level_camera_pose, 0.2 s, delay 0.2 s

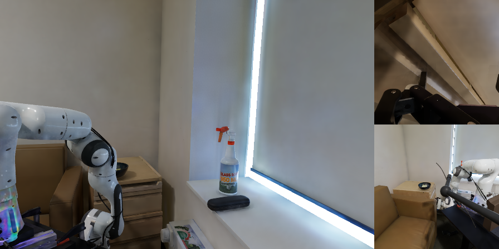R -385 696 1346, 11 14 98, 51 -86 7, 90. Camera 498, 0 11 99, 100 -3 0
R404674587511514598551414507090

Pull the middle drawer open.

R402674590511514598551414507090
